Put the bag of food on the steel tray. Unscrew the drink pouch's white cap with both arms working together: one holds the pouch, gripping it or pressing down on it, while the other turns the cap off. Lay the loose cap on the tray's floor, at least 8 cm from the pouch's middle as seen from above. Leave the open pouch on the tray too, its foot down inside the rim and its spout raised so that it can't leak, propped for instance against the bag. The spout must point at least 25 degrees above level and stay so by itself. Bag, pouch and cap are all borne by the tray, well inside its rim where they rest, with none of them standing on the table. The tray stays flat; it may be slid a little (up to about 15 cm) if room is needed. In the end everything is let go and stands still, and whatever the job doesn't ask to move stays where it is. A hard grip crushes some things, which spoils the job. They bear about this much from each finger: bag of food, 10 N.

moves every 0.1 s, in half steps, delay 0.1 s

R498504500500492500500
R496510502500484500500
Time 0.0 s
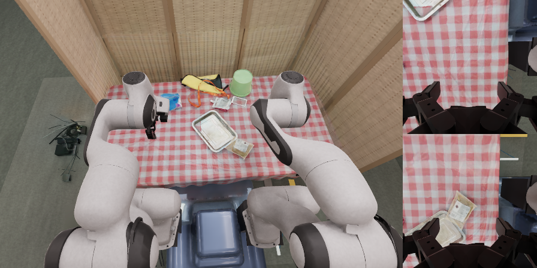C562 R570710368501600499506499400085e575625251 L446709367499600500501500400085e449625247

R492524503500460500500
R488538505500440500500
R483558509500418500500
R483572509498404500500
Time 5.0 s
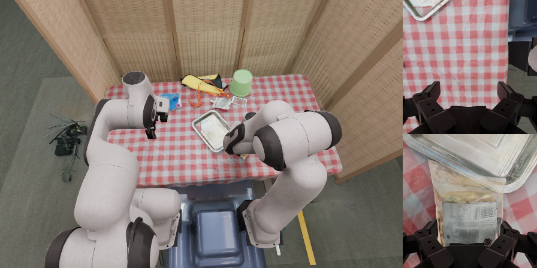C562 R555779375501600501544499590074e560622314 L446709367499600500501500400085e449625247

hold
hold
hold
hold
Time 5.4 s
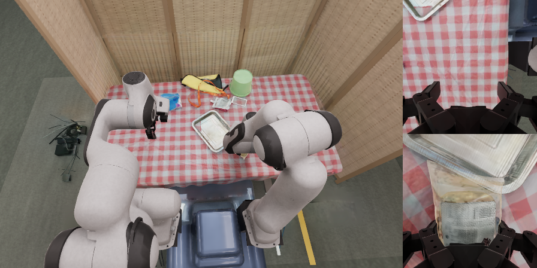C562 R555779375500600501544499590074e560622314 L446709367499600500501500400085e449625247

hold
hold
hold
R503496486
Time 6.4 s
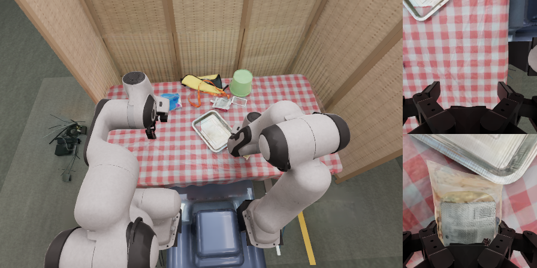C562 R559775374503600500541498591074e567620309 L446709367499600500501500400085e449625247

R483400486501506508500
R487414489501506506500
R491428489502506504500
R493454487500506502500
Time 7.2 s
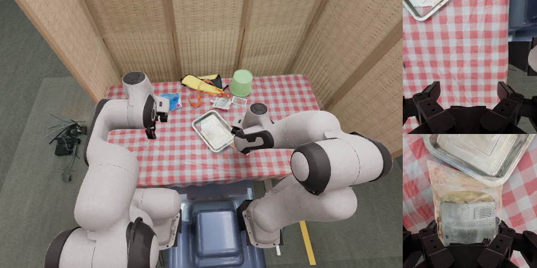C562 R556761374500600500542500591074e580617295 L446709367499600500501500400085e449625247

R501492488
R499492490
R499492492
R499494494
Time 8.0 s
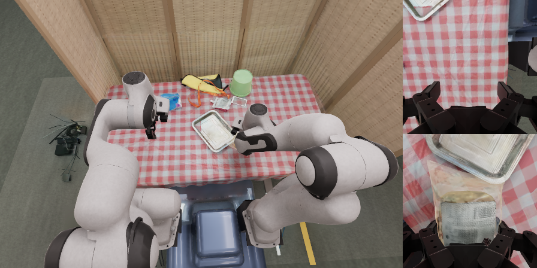C562 R556760372500600500544500590074e582617293 L446709367499600500501500400085e449625247

R502502502
R502502504
R502502504
R502502504
R502502504
R502502504
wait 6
R500492504500500500500
R500482504500504500500
R491466507500520500500
R481452510500536500500
R458456524500566502500
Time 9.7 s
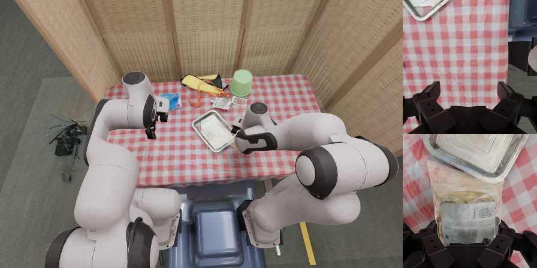C562 R556758374501600500550499587074e582617293 L446709367499600500501500400085e449625247

R437464534502588502500
R424478541500604502500
R419490547498612500500
R419500551496616500500
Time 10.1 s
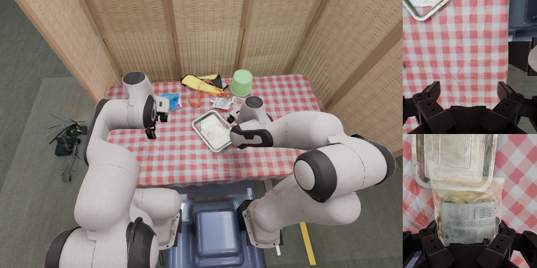C562 R547753379499600503584499555074e579617294 L446709367499600500501500400085e449625247

R417506555494616499500
R417510557494618499500
R416510559494618499500
R417512555494618499500
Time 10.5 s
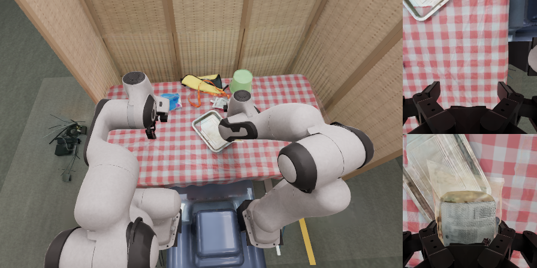C562 R536753387500600503600500499074e570618301 L446709367499600500501500400085e449625247

R419514553494618501500
R421520547496614502500
R426528544496612502500
R432558538496588502500
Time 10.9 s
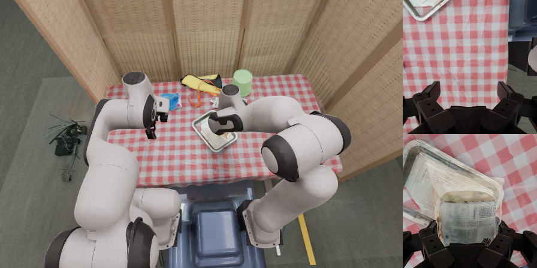C562 R525755395501600502583501445074e562621310 L446709367499600500501500400085e449625247

R434586536496566502500
R445604529496546502500
R455614526498536502500
R468596517498524502500
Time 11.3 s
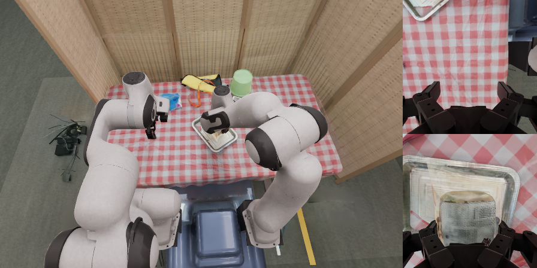C562 R519767399501600500566500425074e553626318 L446709367499600500501500400085e449625247

R477574512500516502500
R481548510500510502500
R481528508500508504500
R481514506499508506500
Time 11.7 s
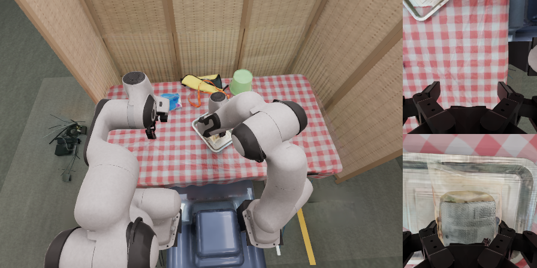C562 R518777400503600500563498422074e546631325 L446709367499600500501500400085e449625247

R484508505501508506500
R486504503501506506500
R486504501501506506500
R486502499499506506500
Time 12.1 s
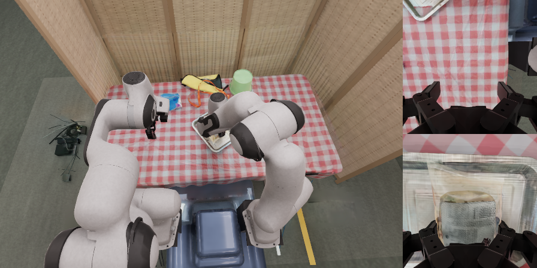C562 R518778401503600500562499422074e546632326 L446709367499600500501500400085e449625247

R486502499500506504500
R486502499500504504500
R486502499500504504500
R488502499500504504500
R492502501
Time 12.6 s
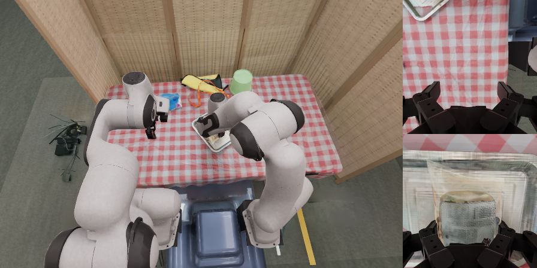C562 R516778400501600500561499421074e546632327 L446709367499600500501500400085e449625247

hold
hold
hold
hold
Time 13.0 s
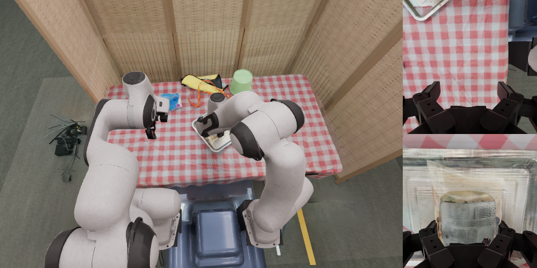C562 R516778401500600500560500420074e546632327 L446709367499600500501500400085e449625247

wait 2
R500498498500500500511
R500498498500500500511
R500498498500500500508
hold
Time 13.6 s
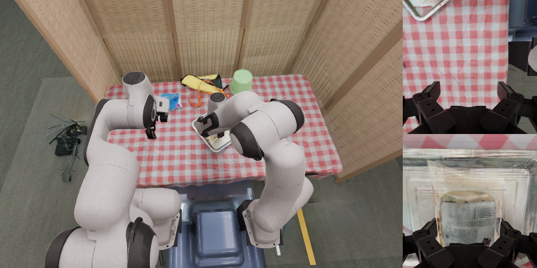C562 R516778401500600500560500420085e546632327 L446709367499600500501500400085e449625247

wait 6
R502488498
R502478496
R503448494500502500500
R505418492
R513390509498512496500
R524372526497522494500
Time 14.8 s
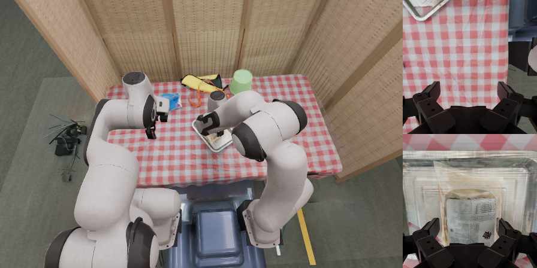C562 R515772402500600500558501419085e548630324 L446709367499600500501500400085e449625247

R536394573493546487500
R546426617491568483500
R551464649490580479500
R553496671488584475500
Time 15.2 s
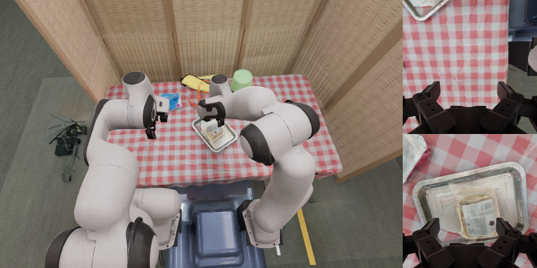C562 R519755414502600497532497405085e551629324 L446709367499600500501500400085e449625247

R552524683486590473500
R545538689484594472500
R535564668486578477500
R525582647490560481500
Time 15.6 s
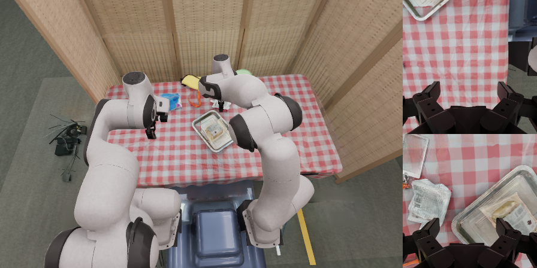C562 R527756438509599488485489402085e545642338 L446709367499600500501500400085e449625247

R515594606493538485500
R507598573493524489500
R502576544495514491500
R499552530496508496500
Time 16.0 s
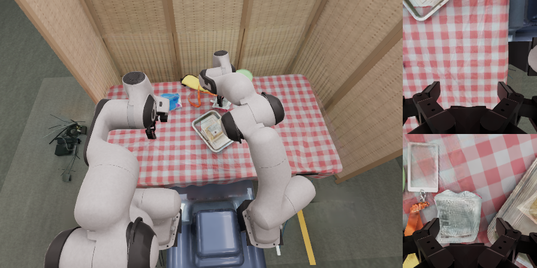C562 R529770450511598484468488406085e542657351 L446709367499600500501500400085e449625247

R498524520
R499504514
R501494510
R501492506
